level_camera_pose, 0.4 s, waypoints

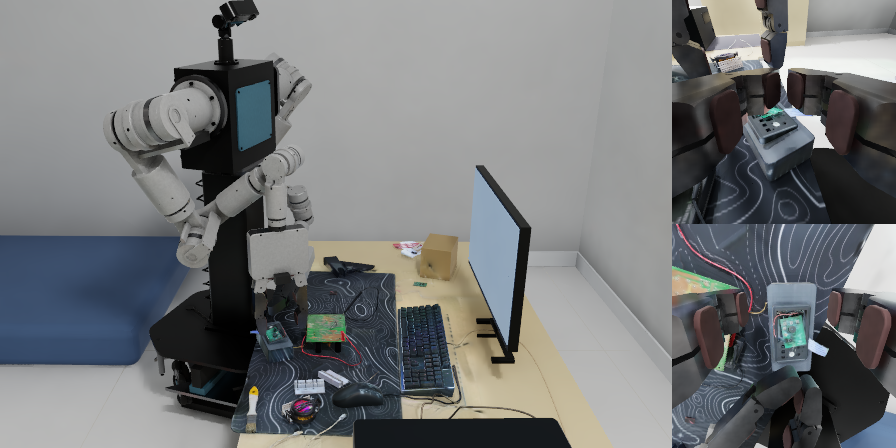R -149 864 1557, 0 100 0, -95 0 -30, 96. L -199 857 1637, -20 28 -94, -98 4 22, 21. Camera 962, 0 34 94, 100 0 0
R463716639500600500405500470096 L450714659480528406402504522021

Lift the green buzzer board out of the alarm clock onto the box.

R461723638499600500405499470089 L450714659480527406402503522020
